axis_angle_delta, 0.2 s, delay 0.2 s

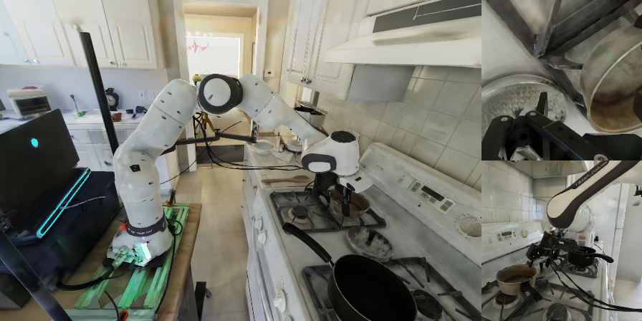R 758 89 88, 36 11 -93, 37 90 25, 86. Camera 306 -519 614, 2 88 -47, 100 -1 3

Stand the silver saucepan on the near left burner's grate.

position: 2.3 0.4 -3.5; rotation: -0.74 -0.67 0.10 0.8; gripper: 4.2
